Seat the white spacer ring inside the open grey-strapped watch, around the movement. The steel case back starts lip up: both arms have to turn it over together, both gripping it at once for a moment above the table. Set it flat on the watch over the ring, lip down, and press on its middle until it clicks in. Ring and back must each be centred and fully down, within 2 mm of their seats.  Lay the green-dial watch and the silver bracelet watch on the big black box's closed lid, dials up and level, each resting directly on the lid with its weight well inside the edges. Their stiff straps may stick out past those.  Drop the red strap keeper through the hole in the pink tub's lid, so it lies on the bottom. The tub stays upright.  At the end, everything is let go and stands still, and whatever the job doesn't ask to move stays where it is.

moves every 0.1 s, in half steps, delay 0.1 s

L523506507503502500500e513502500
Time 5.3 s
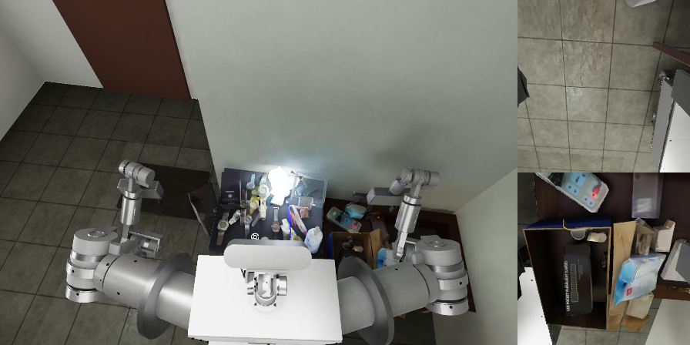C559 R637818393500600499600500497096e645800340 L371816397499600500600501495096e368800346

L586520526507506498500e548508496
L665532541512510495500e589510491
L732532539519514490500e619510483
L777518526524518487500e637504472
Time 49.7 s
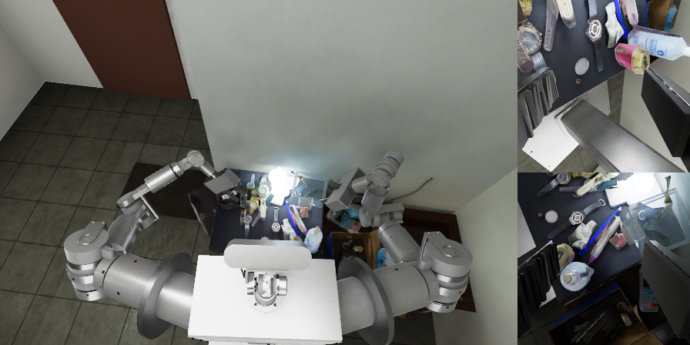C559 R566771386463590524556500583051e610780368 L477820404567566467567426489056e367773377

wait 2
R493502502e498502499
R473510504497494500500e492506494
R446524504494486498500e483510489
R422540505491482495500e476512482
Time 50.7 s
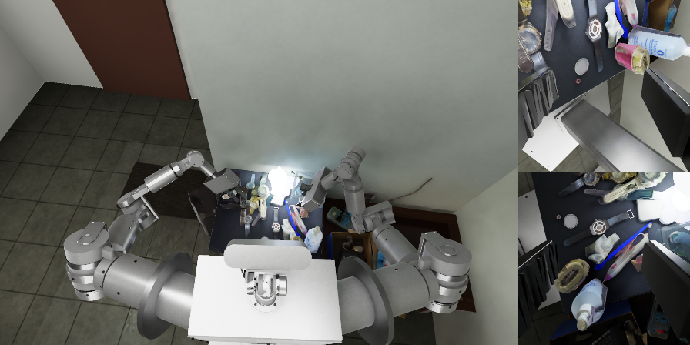C559 R539786388464593508539507592051e602784362 L477820404567566467567426489056e367773377

R383636474492474485500e459518465
R394650465493476484500e459516462
R412660459497476482500e461516462
R431662457501476480500e464514462
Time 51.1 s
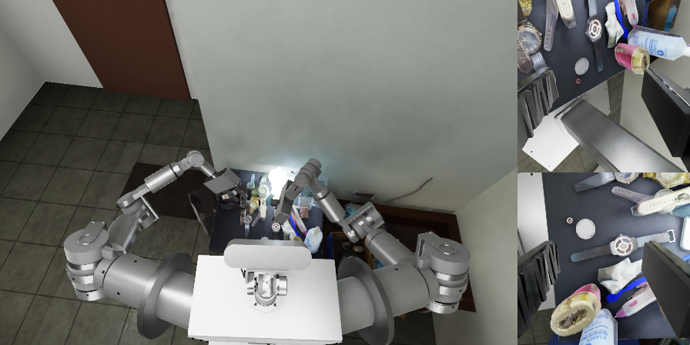C559 R515817382474597497522509597051e593788354 L477820404567566467567426489056e367773377

R450658457503476481500e467512464
R467644462504478483500e472510468
R483626467506482484500e475508471
R494602474506484487500e481506476
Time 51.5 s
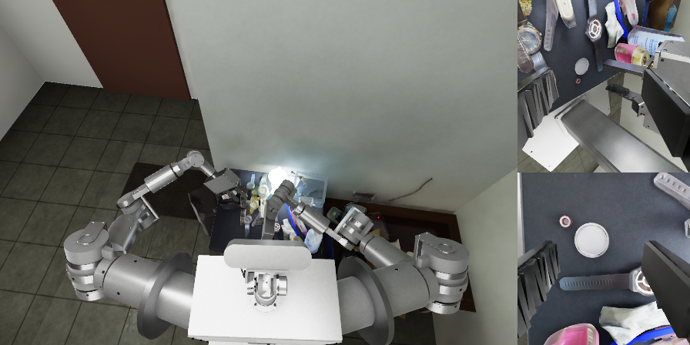C559 R505850374488599497506504600051e587790347 L477820404567566467567426489056e367773377

R500574482505488491500e486504483
R501540490502494494500e492502491
R501514496e495500496
hold
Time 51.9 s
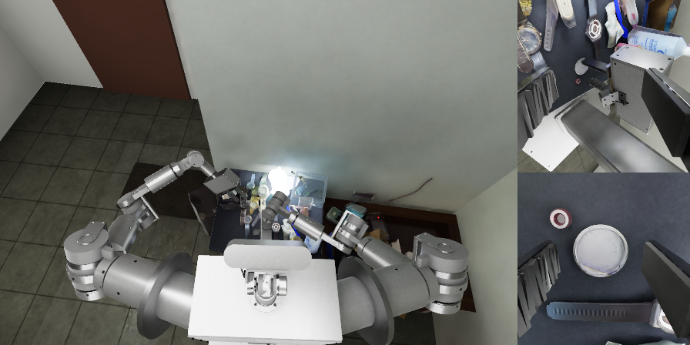C559 R504863371494600499499501600051e584791344 L477820404567566467567426489056e367773377

hold
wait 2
R501512498
R501524498
R501528498
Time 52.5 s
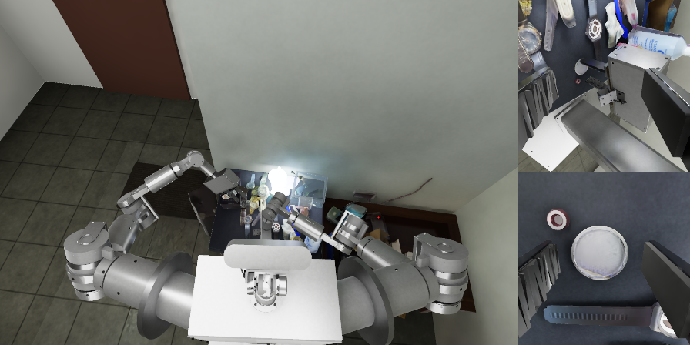C559 R504865371494600499499501600051e584791343 L477820404567566467567426489056e367773377

R501524498
R501514498
R501510498
R501506498
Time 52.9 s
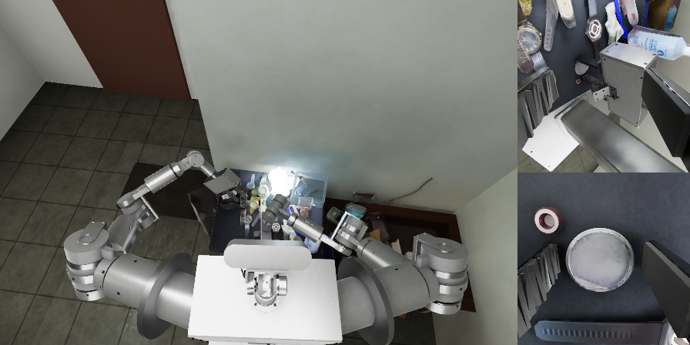C559 R504869371494600499499501600051e584792343 L477820404567566467567426489056e367773377

R500504500
R500502500500500500495
R500500500500500500495
R502500501500500500493
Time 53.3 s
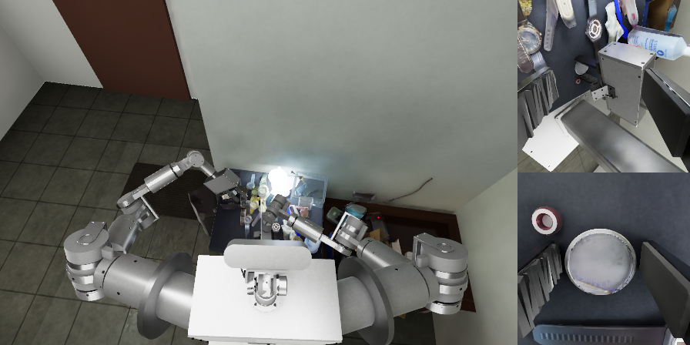C559 R504869371494600499499501600048e584792342 L477820404567566467567426489056e367773377

R500500500500500500493
R500502500500500500493
R500500500500500500493
R500500500500500500493
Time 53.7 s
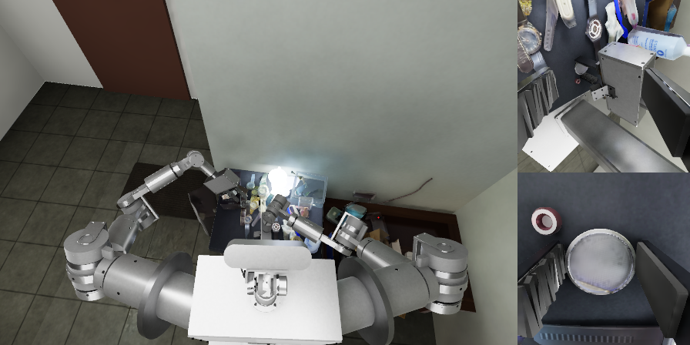C559 R504869371494600499499501600043e584792342 L477820404567566467567426489056e367773377

R500500500500500500495
R500500500500500500507
hold
hold
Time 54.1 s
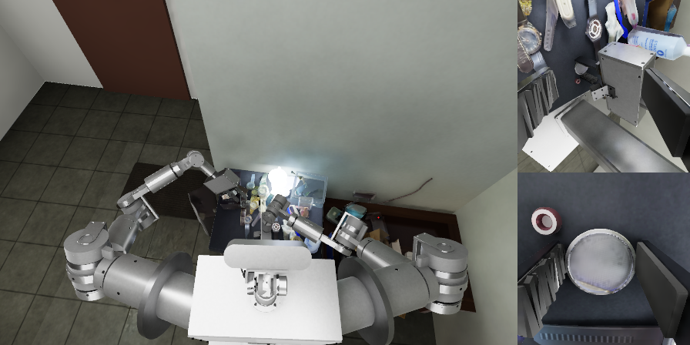C559 R504869371494600499499501600043e584792342 L477820404567566467567426489056e367773377

R500488500
R500476500
R500462503
R500450503
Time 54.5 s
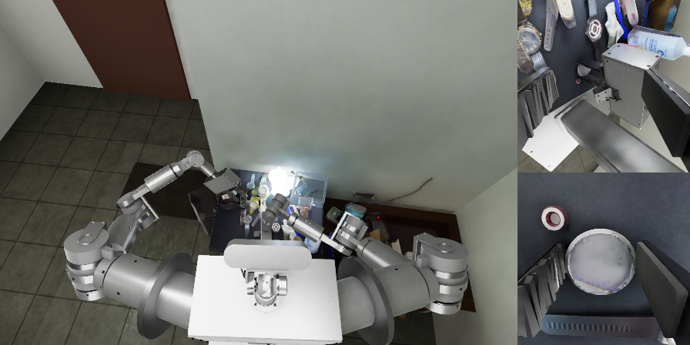C559 R505866371494600499499501600043e585792343 L477820404567566467567426489056e367773377

R501436511498508514500
R502424520497514529500
R508422525495516530500
R508420525495516530500
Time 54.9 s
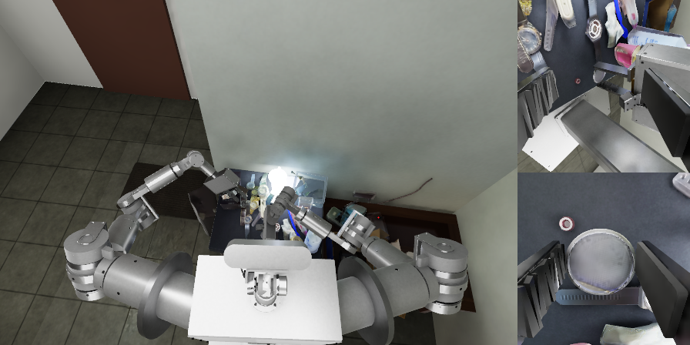C559 R505851373480598498505503600043e592794345 L477820404567566467567426489056e367773377

R508420525496516533500
R508420525496518533500
R505456515497510519500
R503492505
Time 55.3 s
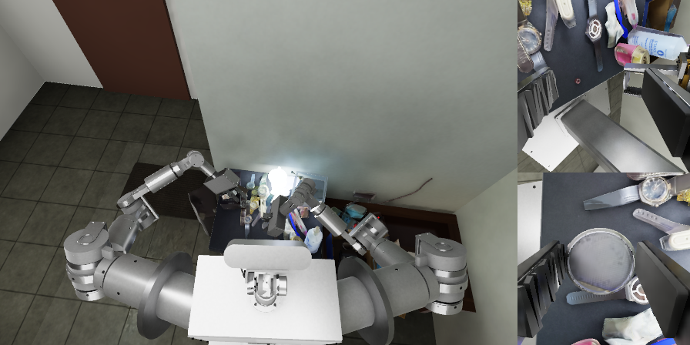C559 R506834378458591499515509598043e603797345 L477820404567566467567426489056e367773377

hold
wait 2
R500478506497508513500 L511484496494496495500
R499456510496514526500 L523466491486492488500
R504452511495514530500 L526462488485492487500
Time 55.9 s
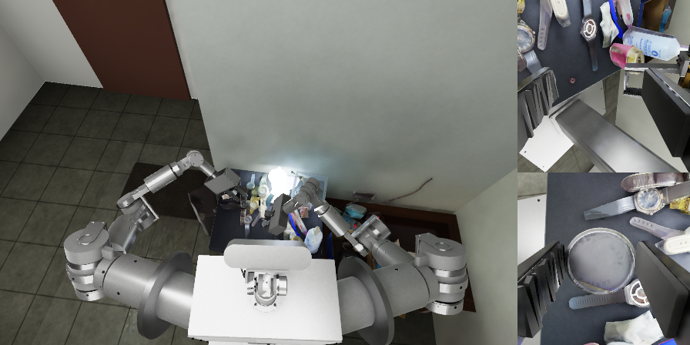C559 R506829380449586500519512597043e606799343 L480816403571561466564423495056e367773377

R504452511494514529500 L526464488486492488500
R504454511494516529500 L526464488485490490500
R504452511495516530500 L527462486483490489500
R505454510495516530500 L527462486485492487500
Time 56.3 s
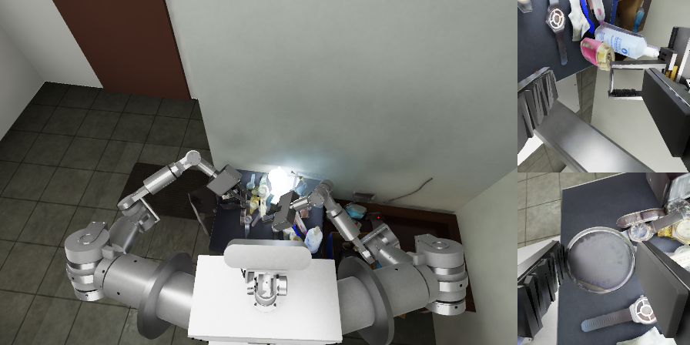C559 R506818382430572504526521594043e613803336 L486808401579551465557418509056e367776375

R505454510494516529500 L526464488486492488500
R504452511494516529500 L526464488485490487500
R504454511494514529500 L524464487483490489500
R505454510495514530500 L524464487485492490500
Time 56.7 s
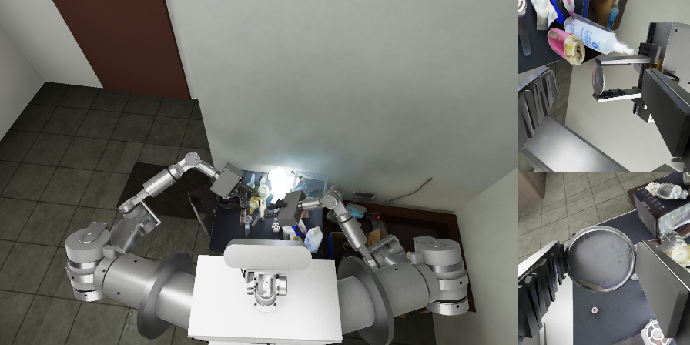C559 R506808384418556509531530590043e617807329 L491800399585540465549415521056e367778373

R504454511497514529500 L526464488486492488500
R502452510494516529500 L526462488485490487500
R502452510494516529500 L524464487485492487500
R504454508495514530500 L524464487486492488500
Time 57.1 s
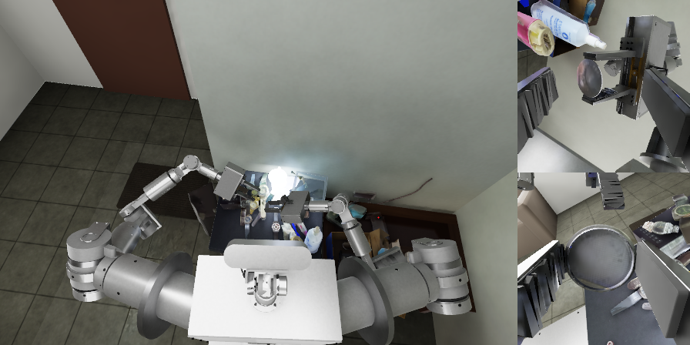C559 R507796387408534519533542585043e619810317 L497791396591526468538414535056e368782370

R505452510495514530500 L526462488485490490500
R504454508495514527500 L524464487483492489500
R502452510495514530500 L527464486485492487500
R502452510495514530500 L527464486485490487500
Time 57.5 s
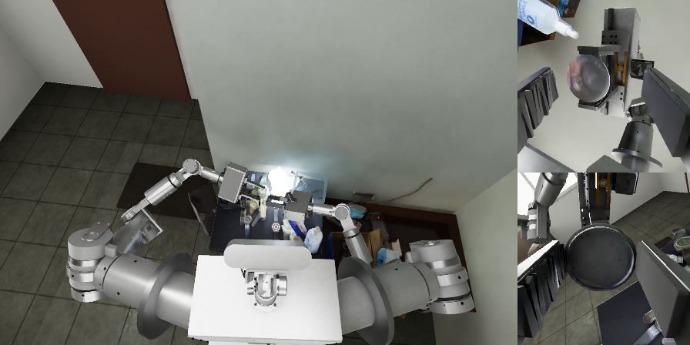C559 R508786389405516527532550580043e618811308 L502784394594516471528416546056e368785367

R502452510494514529500 L526462485485490487500
R502474504496508517500 L513480490491496495500
L503496497
hold
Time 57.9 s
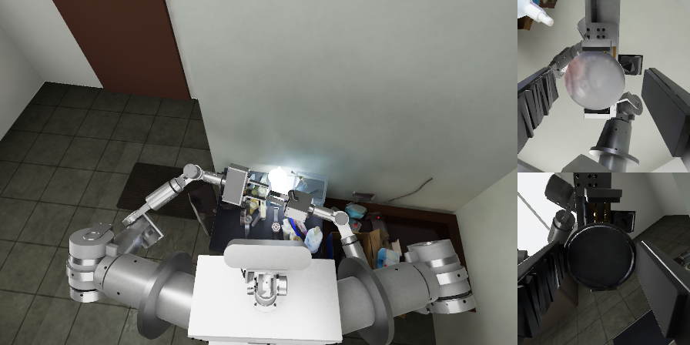C559 R508779391406501534529558576043e614811300 L506778392597508475521419554056e370788364

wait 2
L503502497
L505502497
L505502497
L504502495
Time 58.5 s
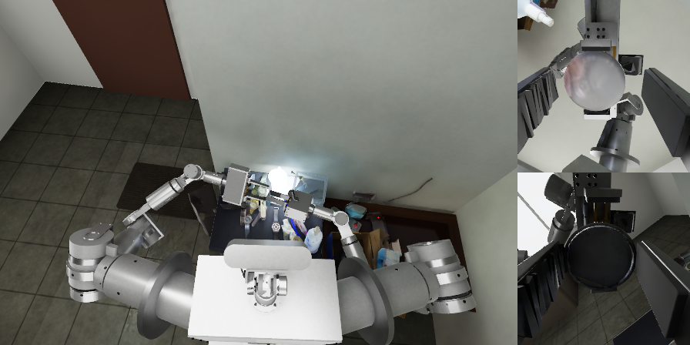C559 R508779391406501534529558576043e614811300 L506778392597508475521419554056e370788364

L504502495
L504502495
hold
L504500498
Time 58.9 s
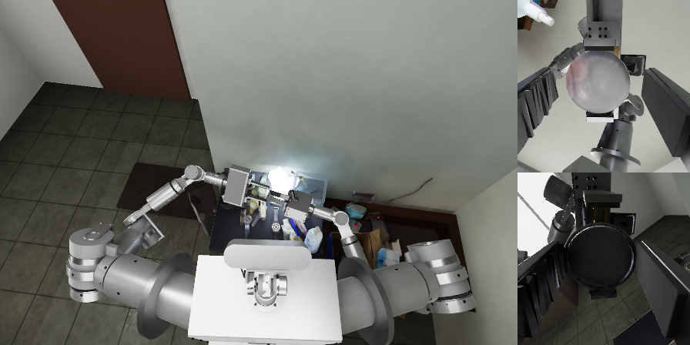C559 R508779391406501534529558576043e614811300 L507778391597508475521419554056e370788364

L504500498
L504500498
L504500498
L504500498
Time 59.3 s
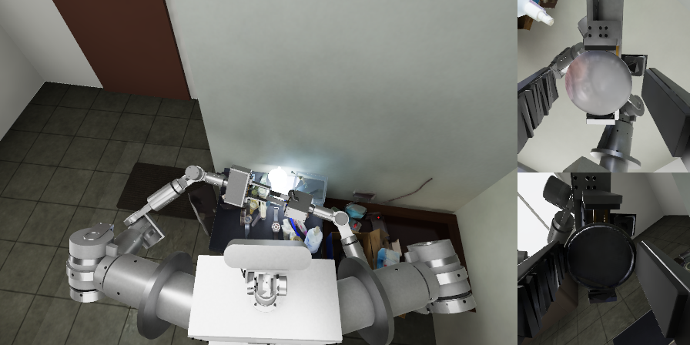C559 R508779391406501534529558576043e614811300 L508778391597508475521419554056e371788363

L504500498
L504500498
L504500498
L504500498
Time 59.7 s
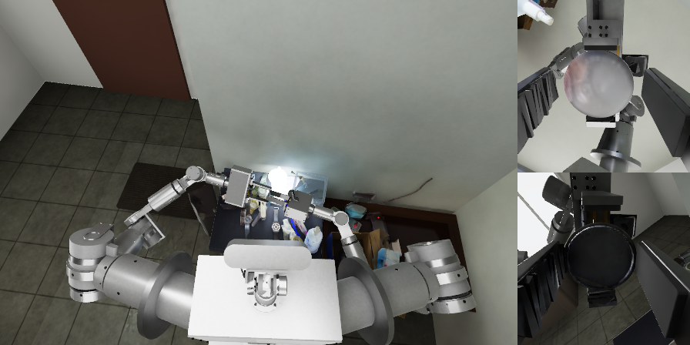C559 R508779391406501534529558576043e614811300 L509778390597508475521419554056e371788363

L504500498501500498495
L501500498501500498495
L500500500500500500493
L500500500500500500493
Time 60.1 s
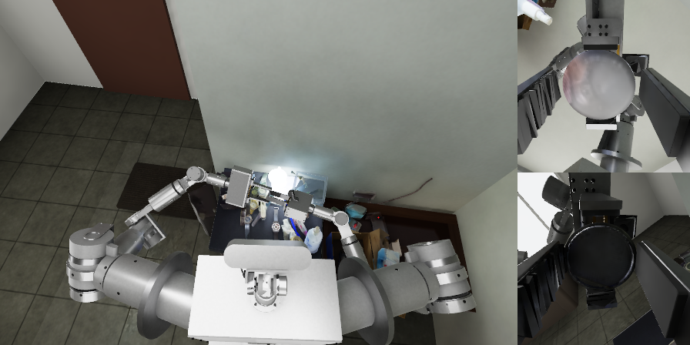C559 R508779391406501534529558576043e614811300 L509778390597508475520418554051e372788363

L500500500500500500493
L500500500500500500493
L500500500500500500493
L500500500500500500493
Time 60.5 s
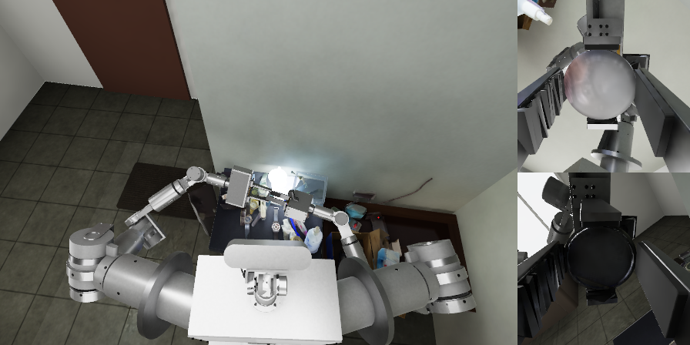C559 R508779391406501535529558576043e614811300 L509778390597508475520418554043e372788363

L500500500500500500495
L500500500500500500495
L500500500500500500507
hold
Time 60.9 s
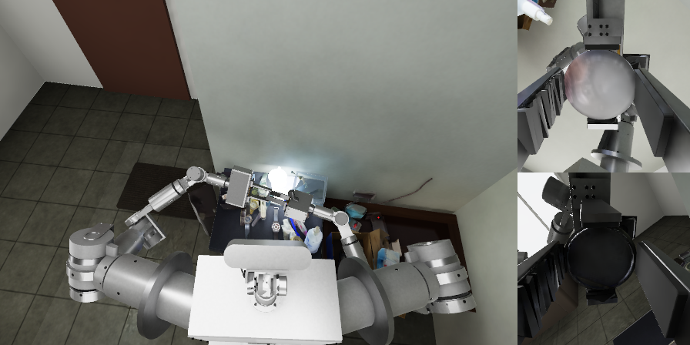C559 R508779391406501535529558576043e614811300 L509778390597508475520418554043e372788363

hold
hold
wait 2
R500500500500500500517
R500500500500500500517
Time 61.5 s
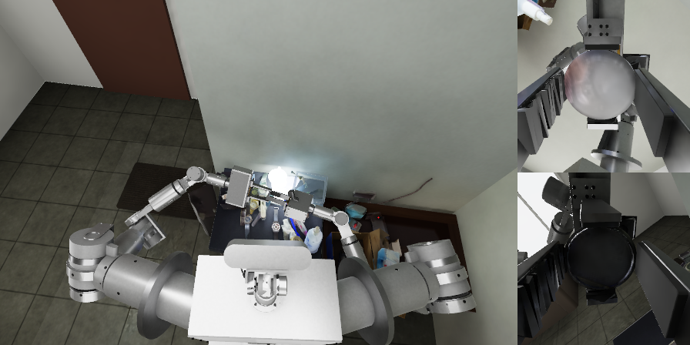C559 R508779391406501535529558576049e614811300 L509778390597508475520418554043e372788363

R500500500500500500506
hold
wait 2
R517486496
R536472491
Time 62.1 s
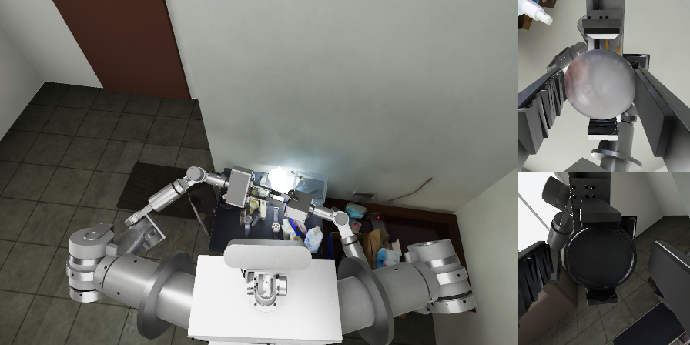C559 R509778391406501534529558576060e615811301 L509778390597508475520418554043e372788363

R558458502
R573446512
R583438520
R586436523
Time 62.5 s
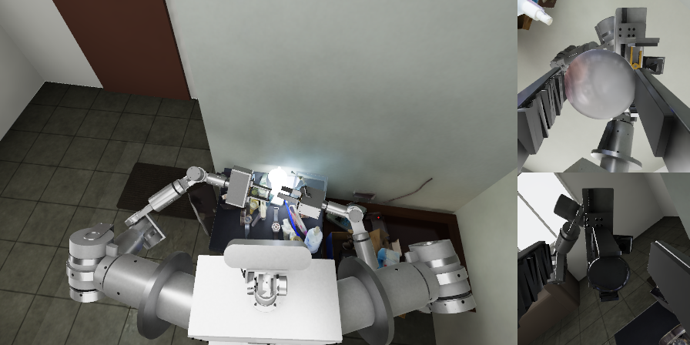C559 R522769391406501534529558576060e622812305 L509778390597508475520418554043e372788363

R586436523
R584436524
R586434526
R586434523
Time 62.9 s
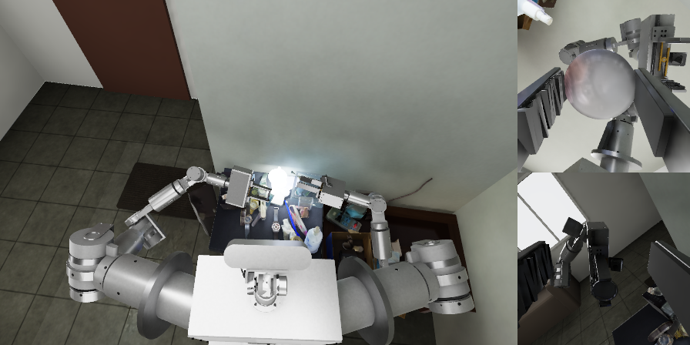C559 R540755396406501534529558576060e631810316 L509778390597508475520418554043e372788363

R549462513
R512490505
hold
hold
